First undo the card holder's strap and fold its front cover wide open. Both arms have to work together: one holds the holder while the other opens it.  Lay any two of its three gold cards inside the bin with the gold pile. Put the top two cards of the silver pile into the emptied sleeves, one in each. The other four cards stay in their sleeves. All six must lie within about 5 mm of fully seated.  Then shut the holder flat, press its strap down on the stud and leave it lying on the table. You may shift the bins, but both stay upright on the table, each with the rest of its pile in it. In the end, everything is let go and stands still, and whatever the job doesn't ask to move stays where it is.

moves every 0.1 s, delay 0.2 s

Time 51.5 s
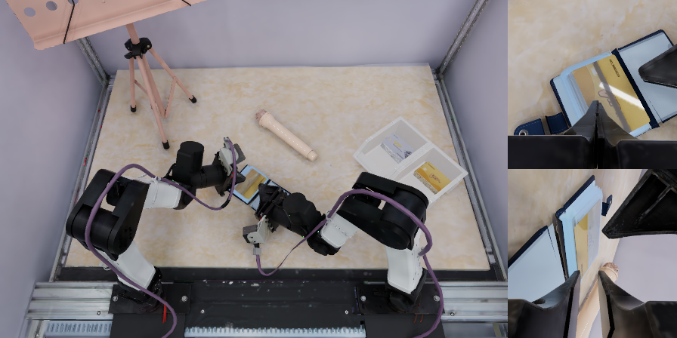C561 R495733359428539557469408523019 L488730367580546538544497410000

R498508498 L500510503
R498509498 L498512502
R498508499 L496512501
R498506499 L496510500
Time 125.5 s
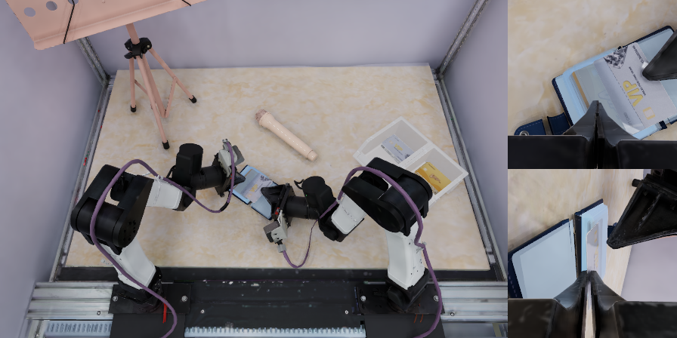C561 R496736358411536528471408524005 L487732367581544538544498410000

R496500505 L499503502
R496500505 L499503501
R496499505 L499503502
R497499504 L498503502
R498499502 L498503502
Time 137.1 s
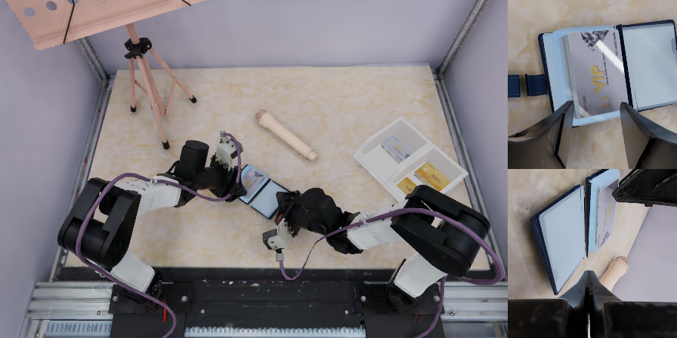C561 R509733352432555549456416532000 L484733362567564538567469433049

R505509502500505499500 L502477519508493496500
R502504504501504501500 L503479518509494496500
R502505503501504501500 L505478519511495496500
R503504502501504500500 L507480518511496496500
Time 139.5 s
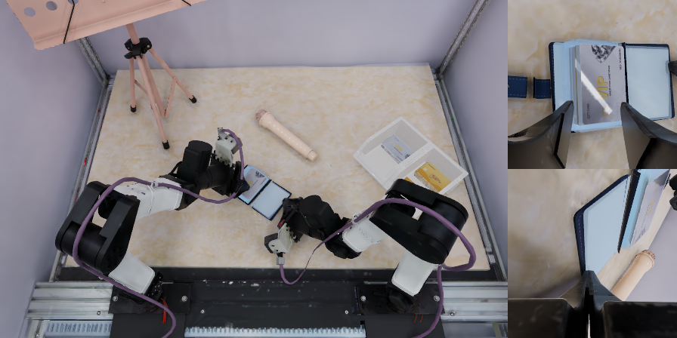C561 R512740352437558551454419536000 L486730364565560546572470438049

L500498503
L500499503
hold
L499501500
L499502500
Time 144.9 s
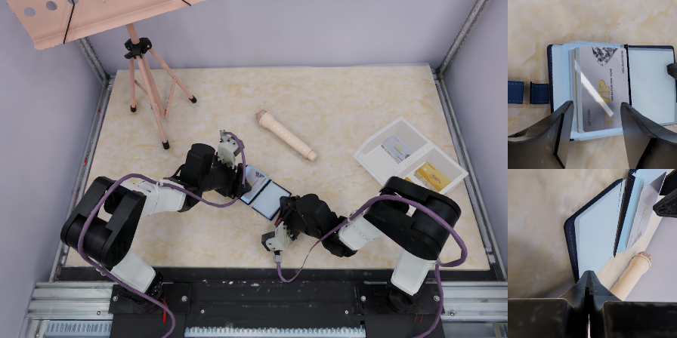C561 R510740353436557552455418535000 L487733365565560547572471437049

L499503498
L499501498
L499501498
L499501498
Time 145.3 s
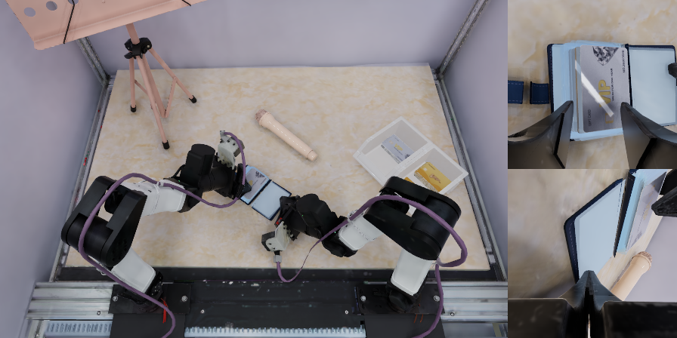C561 R510740353436557552455418535000 L487733365565560547572471437049

L499501498
L500501498
L500501498
L499501498
L499501498
L499501498
L500501498
L502502497
L505502496
L507502495
L509502494
L509502494
L508502494
L506502494
L505502494
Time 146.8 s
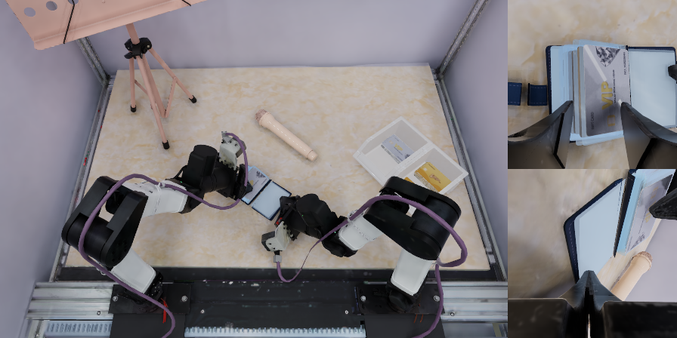C561 R510740353436557552455418535000 L488733364564560549573473437050

L504502495
L504502495
L503502495
L503502496
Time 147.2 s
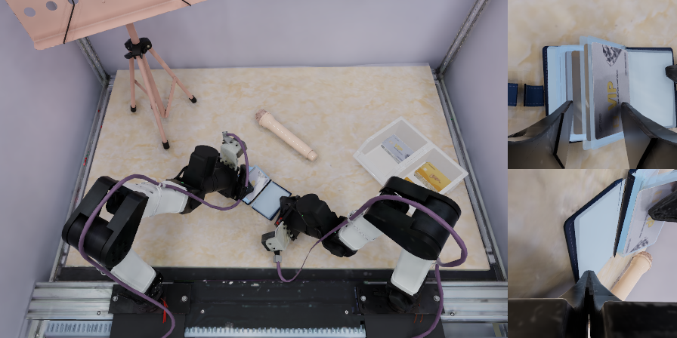C561 R510740353436557552455418535000 L488733364564560549573472438050

L503502496
L503502496
L503502496
L503502496
L502502496
L502502496
L503502496
L502502496
L501498497
L499495498
L496491501
L493488503
L490485506
L486482511
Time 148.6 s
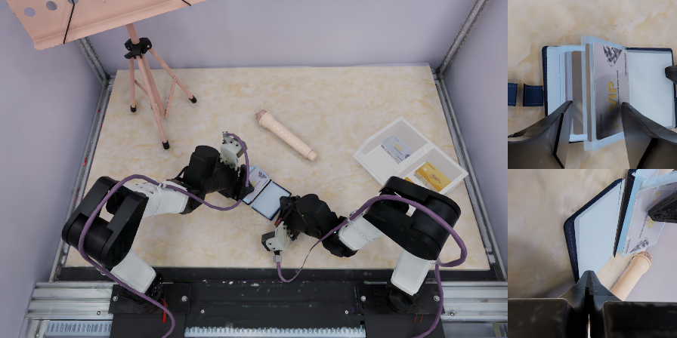C561 R510740353436557552455418535000 L488733364564560548573472438050

L488482513
L491482513504501499500
L496483513506500499500
L499483512507500500500
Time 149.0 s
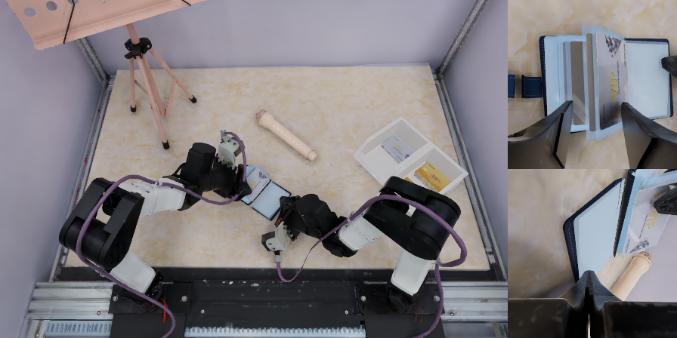C561 R510740353436557552455418535000 L487733362565563543572467439050

L501484511507500500500
L499484513507499499500
L499484513507499499500
L499484514507499499500
L498484513507499499500
L498484513507499499500
L499484513507499499500
L499485514507499499500
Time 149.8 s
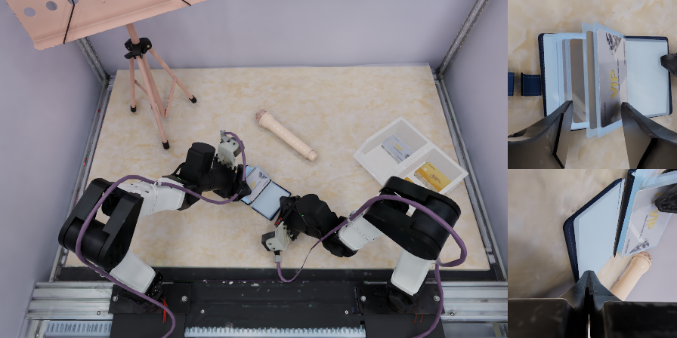C561 R510740353436557552455418535000 L486733362565563542572467439050

L499487513507499500500
L499490512506499500500
L500492510505499500500
L500495508504499500500
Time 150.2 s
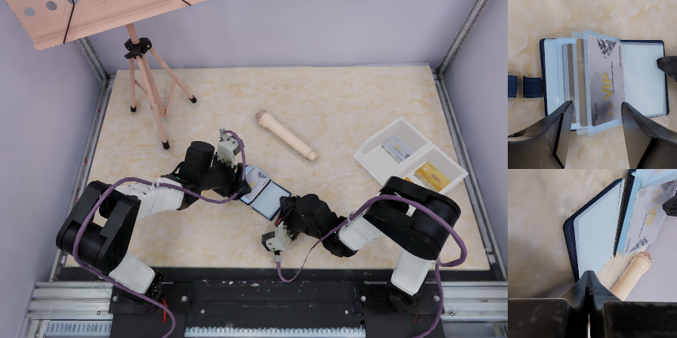C561 R510740353436557552455418535000 L487730363566561544571469437050

L500497506
L500498504
L500499503
hold
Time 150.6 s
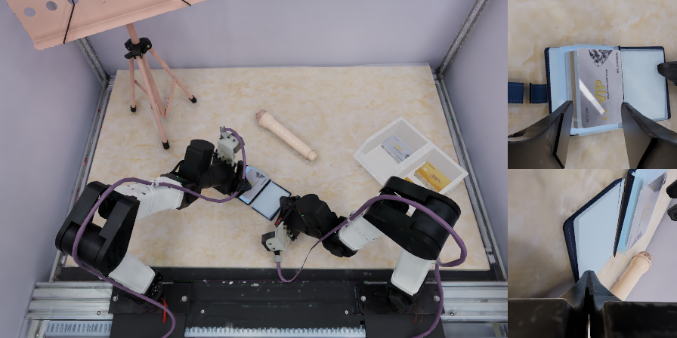C561 R510740353436557552455418535000 L487729364565560546572471437050

hold
hold
hold
hold
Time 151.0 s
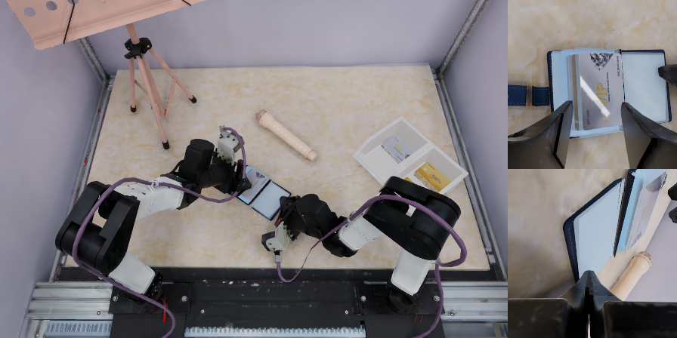C561 R510740353436557552455418535000 L487728365565560547572471437050

L500503498
L501504498
L502505497
L502506496
L502507495
L500508495
L500509495497500501500
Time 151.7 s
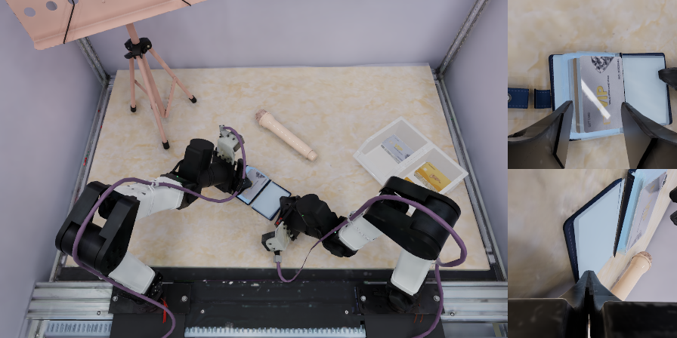C561 R510740353436557552455418535000 L487728366565558548572472436050

L500509494496500501500
L500509494496500501500
L500509494496500501500
L500509494496500501500
L500507494497500500500
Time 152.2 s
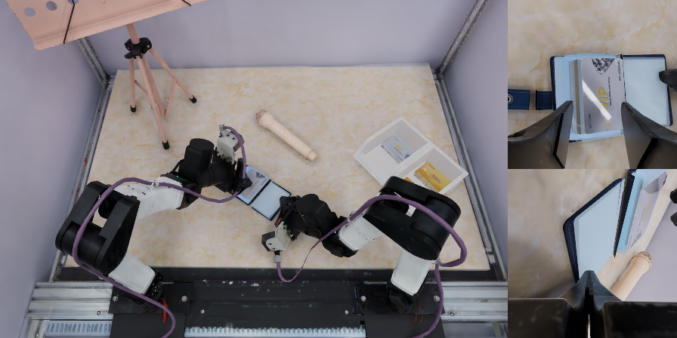C561 R510740353436557552455418535000 L487728366565558548572472437050

L500505495
L500504495
L500503496
L500503496
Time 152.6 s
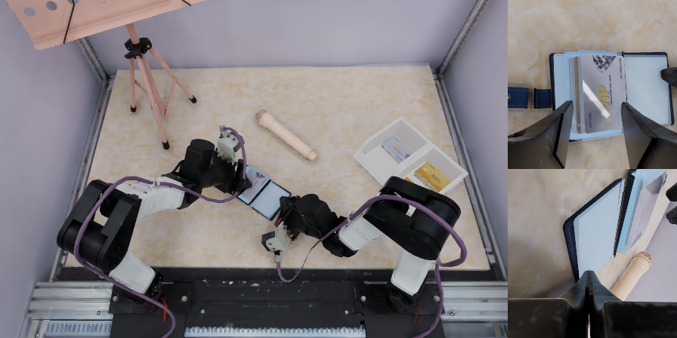C561 R510740353436557552455418535000 L487729365565559548572471437050

L500501498
hold
hold
hold
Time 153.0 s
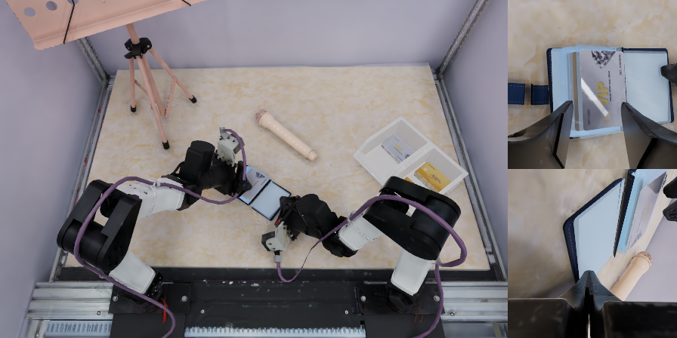C561 R510740353436557552455418535000 L487730365565560547572471438050

L502499499
L503499498
L503499498
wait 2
L500499502
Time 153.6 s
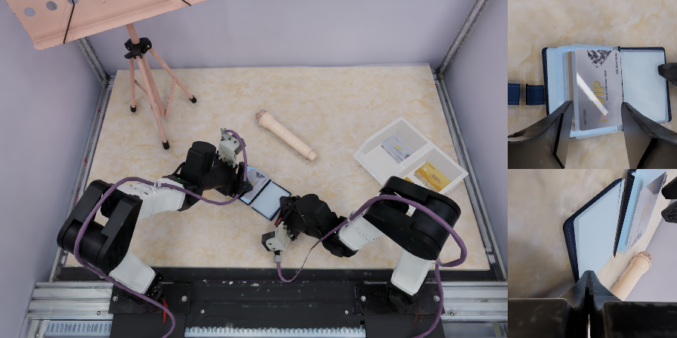C561 R510740353436557552455418535000 L488730364565560546572470437050

L500498502
L500498502
L500498502
L500498502
L500499501
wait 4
L500501500
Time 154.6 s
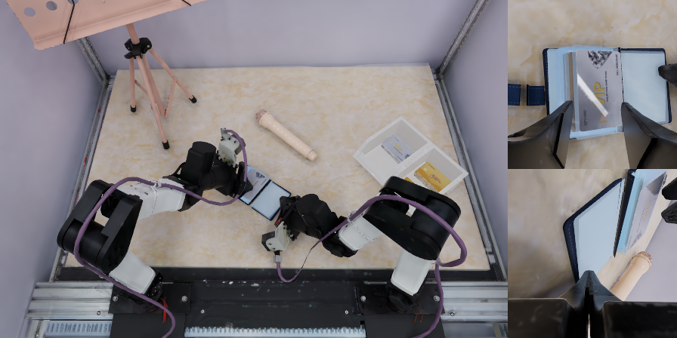C561 R510740353436557552455418535000 L488730364565560547572471437050

L500503500
L500505500
L500507500
L500509500
L500511500
L500509500
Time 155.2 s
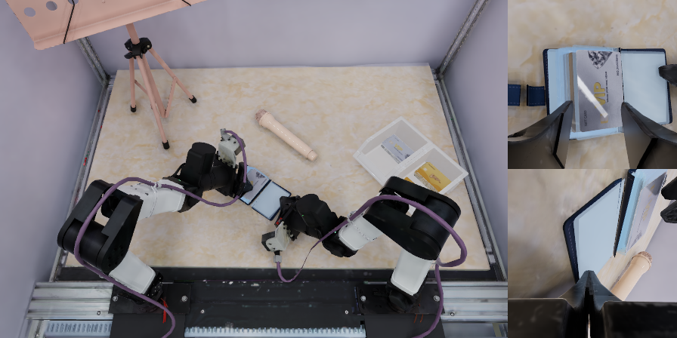C561 R510740353436557552455418535000 L488731364565559547572471437050

L499506500
L500504500
L499504500
L499504499
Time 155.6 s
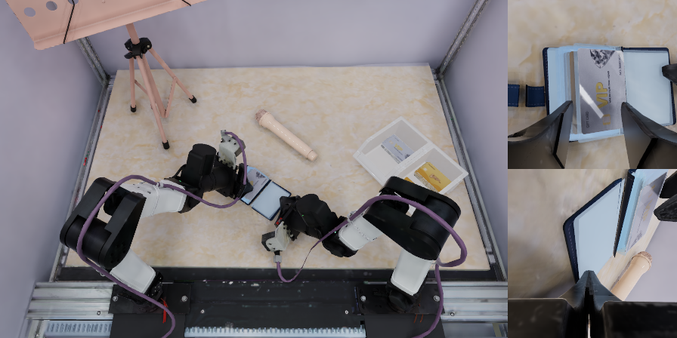C561 R510740353436557552455418535000 L488732364565559547572471437050

L499504499
L499504499
L499504500
L499503500
L499503499
L499502498
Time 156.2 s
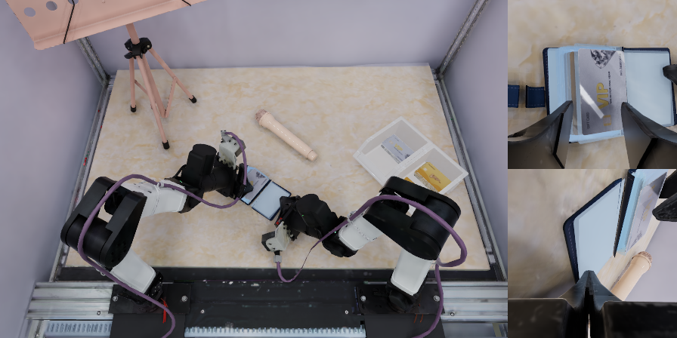C561 R510740353436557552455418535000 L488732364565559548572471437050

L499502498
L499502498
L499502498
L499502498
L499502498
L499502498
L501502496
L503502494
L503502494
L505502492
L507502490499499501500
L507502490
L506502490
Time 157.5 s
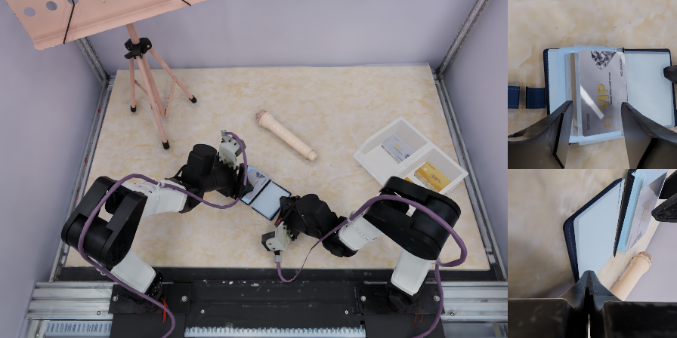C561 R510740353436557552455418535000 L488732365565559548573472437050

L504502491
L502502492
L501502493
L500502494
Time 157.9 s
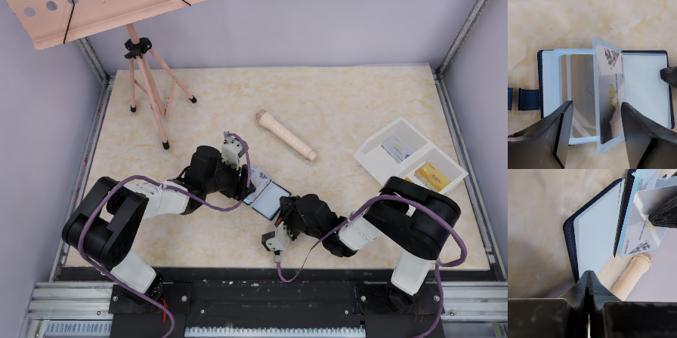C561 R510740353436557552455418535000 L490732363565559549573472438050

L500502495
L500502495
L500502496
L500501496
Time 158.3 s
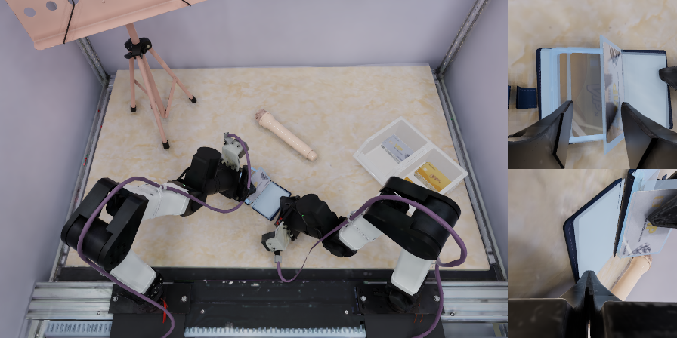C561 R510740353436557552455418535000 L490732363564559549574472438050

L500502496
L501502496
L501502497
L501502497
L501501497
L501501498
L501501498
L501501498
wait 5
L504498497494497496500
L508495496490492492500
L513492493485488489500
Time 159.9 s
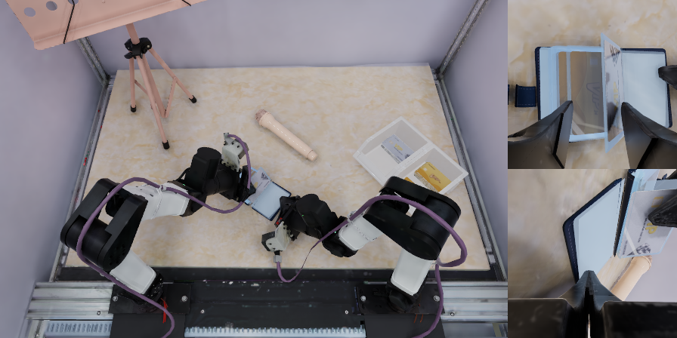C561 R510740353436557552455418535000 L490732363564559549574472438051

L518489491482485486500
L523485486487490490500
L528482482492496493500
L535482477499503497500
